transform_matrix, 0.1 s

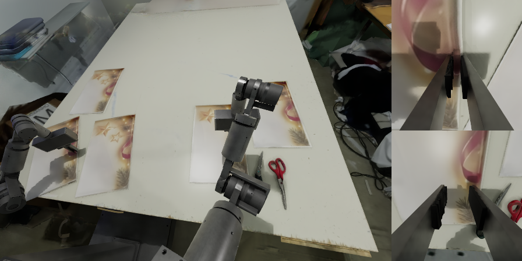R 549 -610 137, 0 0 -100, 9 -100 0, 27. L 451 294 25, 0 0 -100, 49 -87 0, 8. Camera 179 -565 776, 51 17 -84, 14 -98 -12
right matrix: 0.996 0.086 0.000 0.549 0.086 -0.996 0.001 -0.610 0.001 -0.001 -1.000 0.137; gripper: 0.027
left matrix: 0.870 0.493 -0.004 0.451 0.493 -0.870 0.000 0.294 -0.004 -0.002 -1.000 0.025; gripper: 0.008

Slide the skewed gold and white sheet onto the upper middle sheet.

right matrix: 0.996 0.087 0.001 0.549 0.087 -0.996 0.002 -0.610 0.001 -0.002 -1.000 0.137
left matrix: 0.870 0.493 0.000 0.453 0.493 -0.870 -0.004 0.286 -0.002 0.004 -1.000 0.056; gripper: 0.000
